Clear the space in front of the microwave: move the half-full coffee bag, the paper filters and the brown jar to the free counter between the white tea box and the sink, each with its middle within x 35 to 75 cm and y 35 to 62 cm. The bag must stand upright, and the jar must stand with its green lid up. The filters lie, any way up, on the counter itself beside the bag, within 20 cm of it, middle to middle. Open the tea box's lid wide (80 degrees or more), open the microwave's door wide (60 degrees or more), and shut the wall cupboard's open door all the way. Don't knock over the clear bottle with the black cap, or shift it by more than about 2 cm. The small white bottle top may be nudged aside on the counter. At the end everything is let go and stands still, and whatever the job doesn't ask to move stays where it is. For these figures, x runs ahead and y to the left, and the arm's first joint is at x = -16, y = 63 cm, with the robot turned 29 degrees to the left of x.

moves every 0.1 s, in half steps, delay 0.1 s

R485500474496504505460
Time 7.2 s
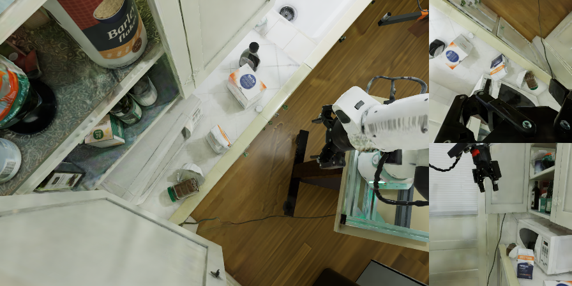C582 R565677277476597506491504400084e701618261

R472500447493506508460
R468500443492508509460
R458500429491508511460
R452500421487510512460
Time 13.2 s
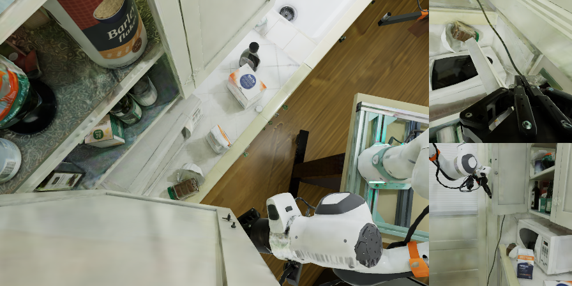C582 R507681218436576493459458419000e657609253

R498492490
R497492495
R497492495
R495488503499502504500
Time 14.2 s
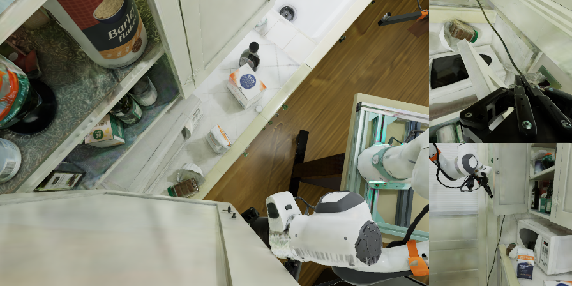C582 R506680220435576493459457420000e657608253

R510494540503502505500
R512496547503502505500
R512498556503502505500
R512500571505502504500
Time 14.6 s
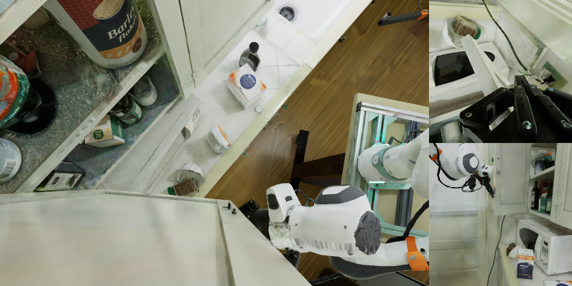C582 R506680225434575494458457420000e658608253

R510502583505502504500
R509504596507504504500
R508506600507504504500
R507504583506504505500
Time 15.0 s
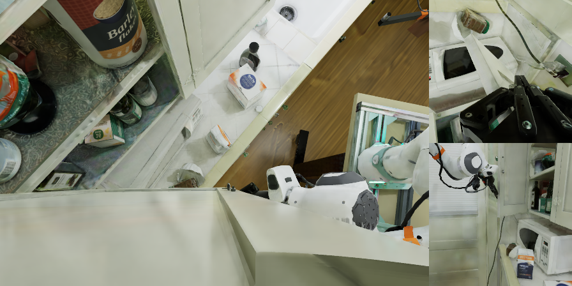C582 R506681237434575497456459420000e659608254

R506504582505504504500
R503504585505504504500
R500504588506504502500
R494506593507504504500
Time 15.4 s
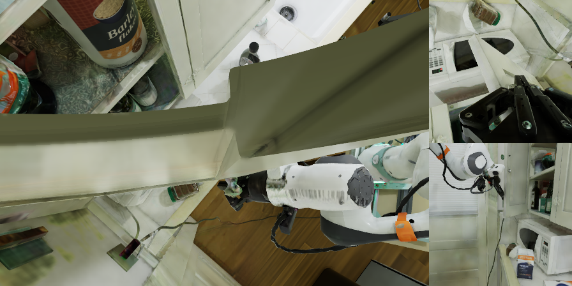C582 R505683248434575500454460420000e659608256

R487508594507504504500
R481512598507504504500
R473514601506504502500
R466514603507504501500
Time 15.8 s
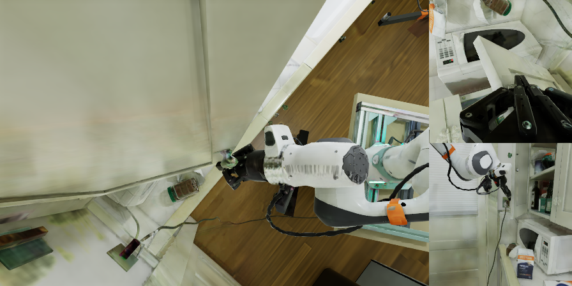C582 R504684263434575505452462421000e657608258

R460512601509504502500
R450508597509502502500
R443508596509502502500
R441506592509502502500
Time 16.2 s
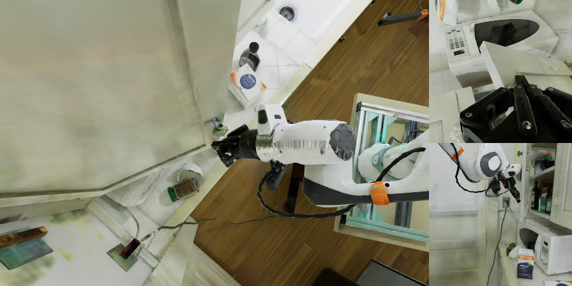C582 R501686275434575508449464422000e653608261

R435506592509502502500
R431506591506504502500
R440504572503504503500
R441504565503504503500
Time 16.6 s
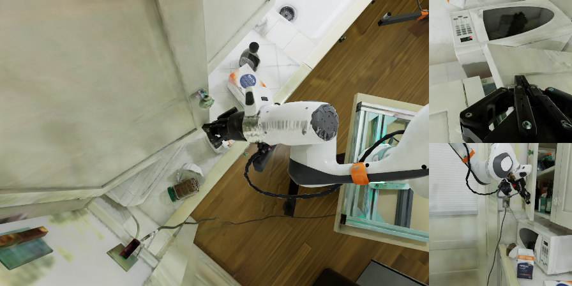C582 R494688289435575512448468421000e644609267

R440502562503504503500
R443500556504504501500
R448500553
R455502546
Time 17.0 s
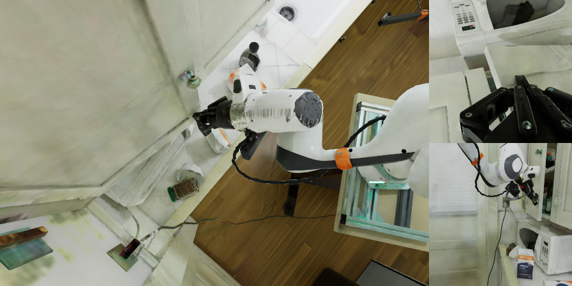C582 R487690297435575515447469421000e638611273

R460500540503504500500
R466500536
R468500533
R470500532504504498500
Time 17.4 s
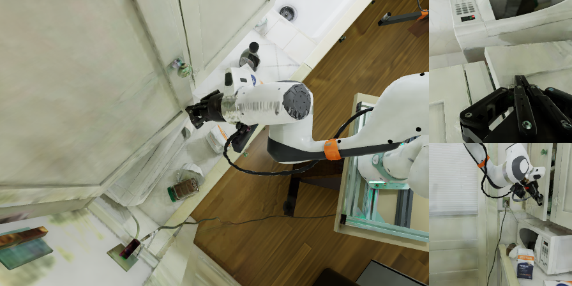C582 R483690302435574516446469422000e633613276

R470500532
R471500530
R469500529
R471498528
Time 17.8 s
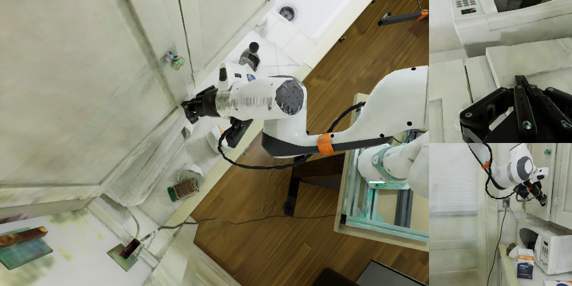C582 R480691305435574517446469422000e630614279

R472498523
R476498521
R477498520
R477498520
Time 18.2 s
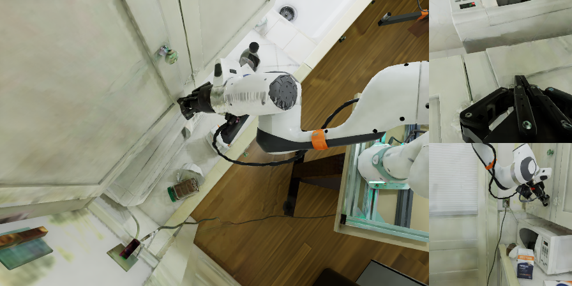C582 R477691308435574517445469423000e628615280

R476498521
R480496517
R481496518
R481496518
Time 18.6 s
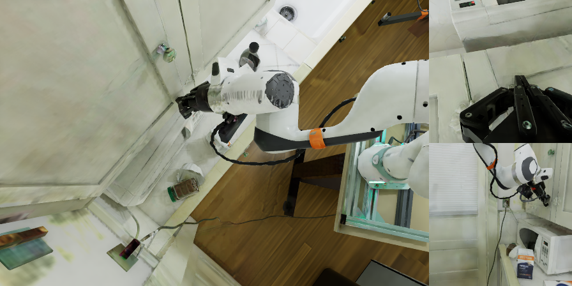C582 R476691308435574517444469423000e627616281

R481496518
R481496518
R481496518
R481496518
R481496518
R504502501
R527506484
R533508481
R556510466
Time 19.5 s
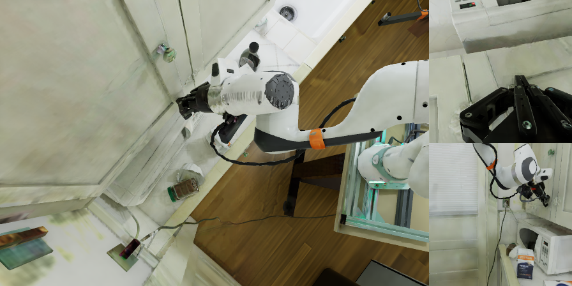C582 R477692307436575517445470422000e628615280

R574508458
R579504458
R583510450507500498500
R583516445509498492500
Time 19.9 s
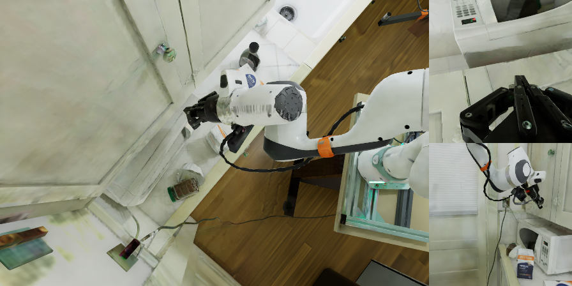C582 R483695301436575516445470422000e631614277

R569514454508500494500
R555528452512496486500
R543540450514494481500
R533534462513496482500
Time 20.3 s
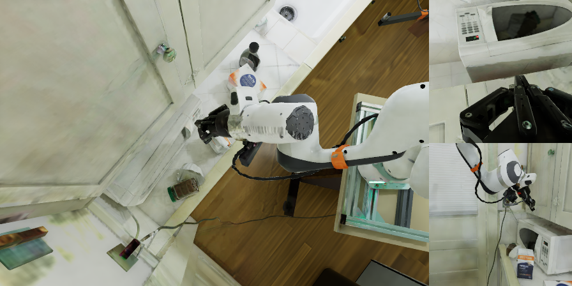C582 R490699292439578517446475419000e635611273

R517542459516494479540
R504550456520492475540
R494554455520492475540
R478558452521492476533
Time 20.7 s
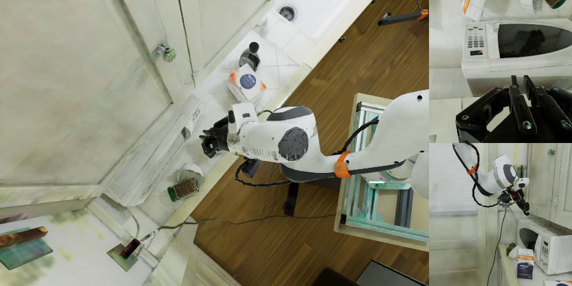C582 R494707285448583520448488415016e634612272

R468562451523492477525
R464568453525492477517
R462570449527492478508
R460570449527492481500
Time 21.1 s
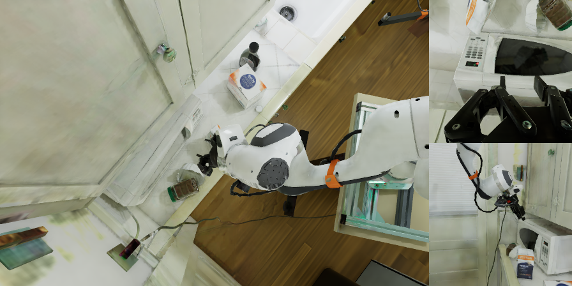C582 R493715277456586526452502412045e628614273

R460570449527494481500
R465548467520496489500
R467548468523496488500
R467550468525496487500
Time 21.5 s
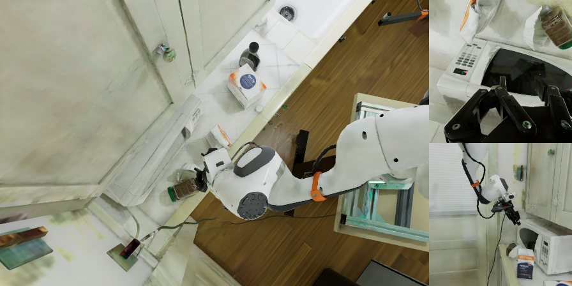C582 R490728267465587534458518411045e616621271

R468558461529494485500
R469546468522496490500
R469550465525496490500
R469554468527494487500
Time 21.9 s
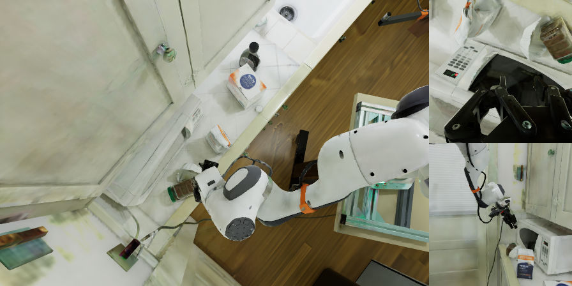C582 R488736260470586542464530412045e608627268

R471554467530494487500
R469564462533494484500
R468570464537492482500
R467558474532492485500
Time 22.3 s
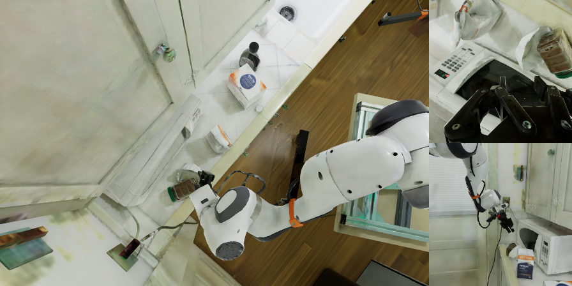C582 R487746253476582552470544416045e600635263

R465560488530492487500
R463556502526494488500
R465544512524496491500
R466536521518496495500
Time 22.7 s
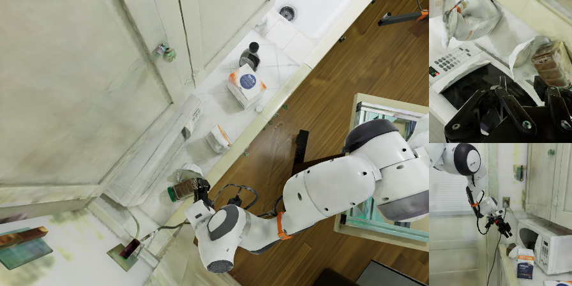C582 R486756249480577561476557421045e593645257

R468526525514496496500
R471518528510496498500
R475512526510498498500
R477508523508498499500
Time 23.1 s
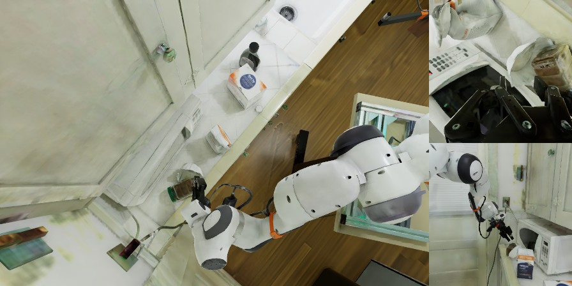C582 R484762252482575564478560423045e589652255

R480506520508498499500
R481506518508496499500
R483506517508496499500
R483506517507496501500
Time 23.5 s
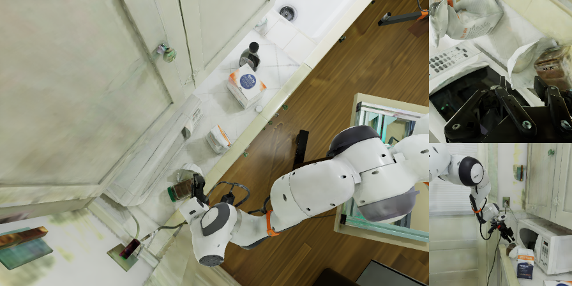C582 R483765254482574565479561424045e588654255

R483500514507498501500
R482496511507498501500
R482492508506496502500
R483492507506496502500
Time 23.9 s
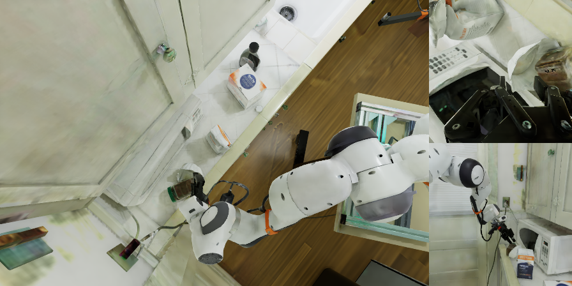C582 R483767255483574565479562424045e587655255

R485490505506496502500
R486492507506496502500
R489492504
R492496503
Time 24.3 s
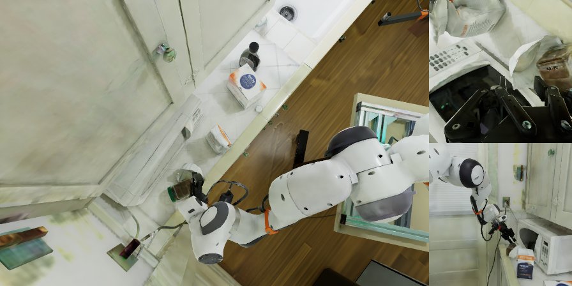C582 R481766256481573566479563425045e587655255

R496498502
hold
hold
hold
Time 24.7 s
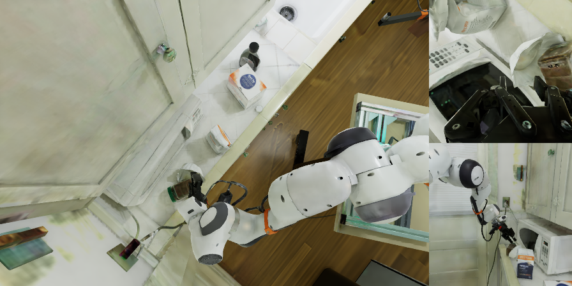C582 R481765256480572566480563425045e587656255

hold
R500518518501502498500
R498536536
R493550547503504497500
R489558552
R485556545
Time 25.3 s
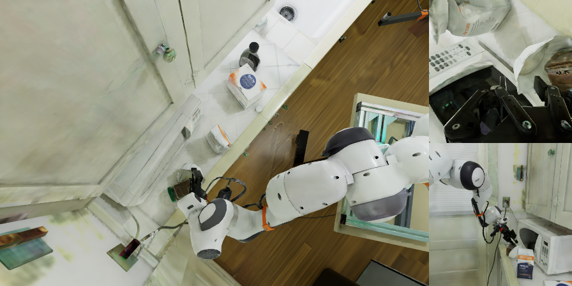C582 R481768260482571568480565427045e586657255

R483552538
R483536522493498502500
R486522509493498502500
R489512501493498502460
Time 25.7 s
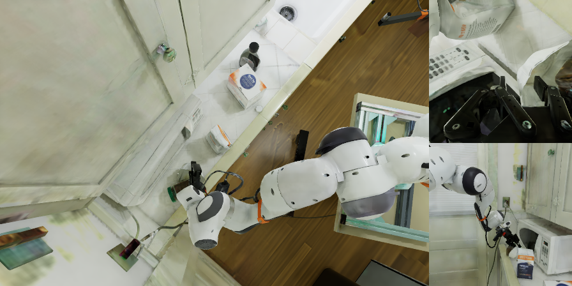C582 R480776267484569570479567429045e584663256

R490506496493498502460
R493506496493498502460
R493508496493498502468
R496508499494498500477
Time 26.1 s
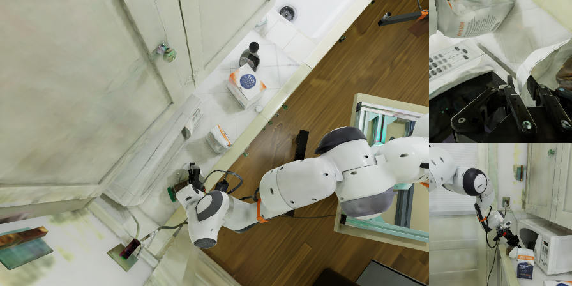C582 R479776267483570570479566428019e584663256

R499506502494500500486
R503506500496500499494
R504506498
R508502507
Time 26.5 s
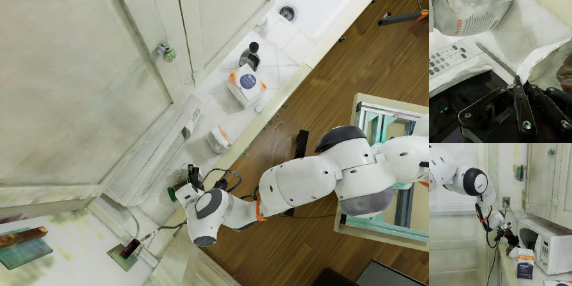C582 R478776267482571568479565427002e584663257

R511498518
R515490529
R520482541
R524466542
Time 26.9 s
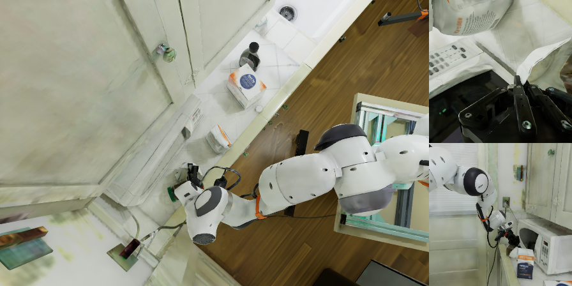C582 R478776269482572567479564426001e584663258

R528450538
R526428531
R527410524
R525424514
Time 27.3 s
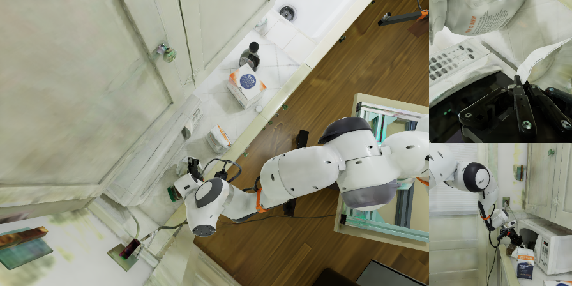C582 R478772274483572567479564426001e585659261

R527446508
R529468504
R529482504
R526486504
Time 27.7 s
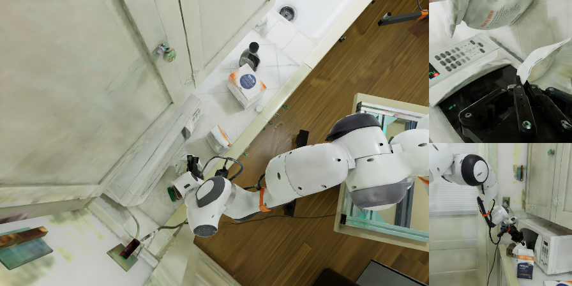C582 R478766276481572567479564426001e587654262

R523484504
R519482503
R514484502
R510490501
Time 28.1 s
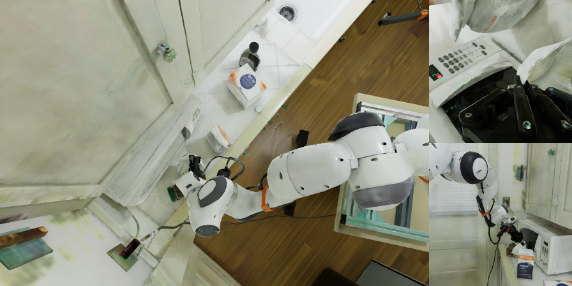C582 R480765276482572567480565426001e588653262

R507498501
R503504500
R500506500
R499504502
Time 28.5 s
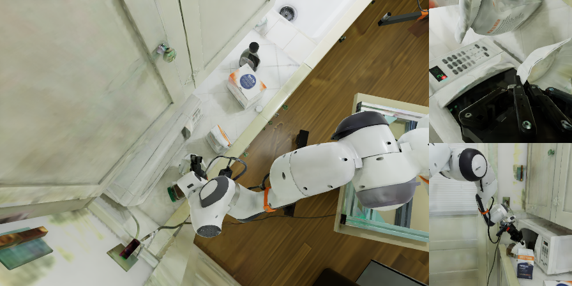C582 R482764276483572567480564426001e589651262

R496502502
R496502499
R496502499
R494502498
R494502498
R494502498
R494502498
R494502498
R496502499
R496502499
R496502499
R496502499
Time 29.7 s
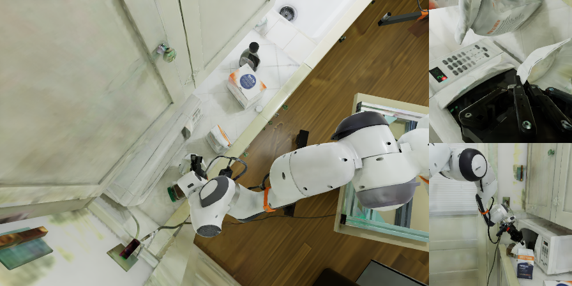C582 R482764276483572567480564426001e589651262

hold
hold
hold
hold
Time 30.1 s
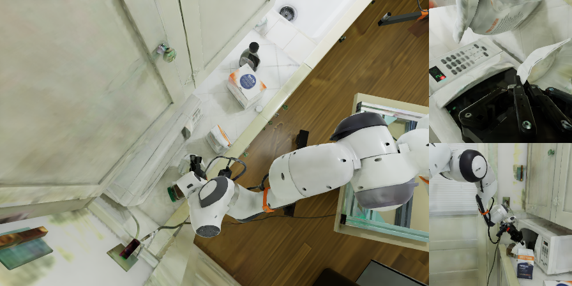C582 R481764276483572567479564426001e588651262

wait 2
R508462507497502500499
R512426513493504502499
R526384531485506502499
R541354547476508503499
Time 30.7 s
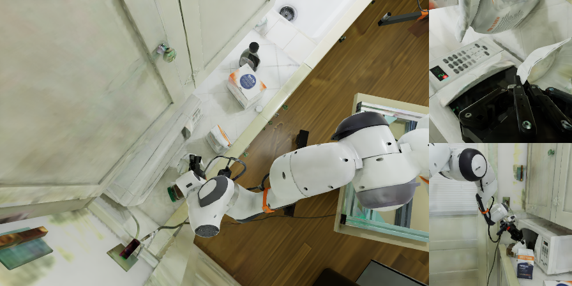C582 R480761276483573566477562425001e590649263

R564346567469510505499
R582350574464510505499
R596366581461510508499
R606378582461510508499
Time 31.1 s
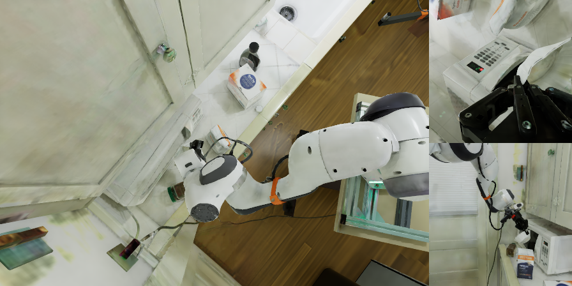C582 R482742284486580559469553421001e598637268

R614390586462510510499
R619400585465508509499
R611420576472506510499
R604438567481502510499
